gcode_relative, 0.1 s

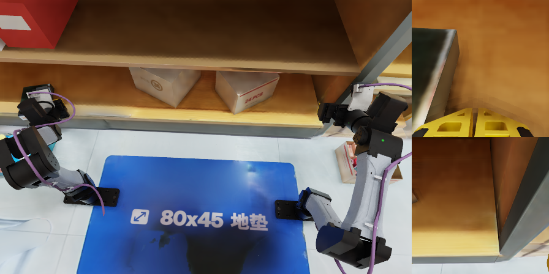R 272 -442 312, 85 1 -53, 2 -100 2, 93. L 338 592 143, 89 30 -35, 32 -95 2, 0. Camera -195 -33 914, 47 2 -88, 7 -100 2

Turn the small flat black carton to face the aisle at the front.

T2 G91 G1 X-6.8 Y4.8 Z-0.5 A-0.2 B0.1 C-3.3 S0.0
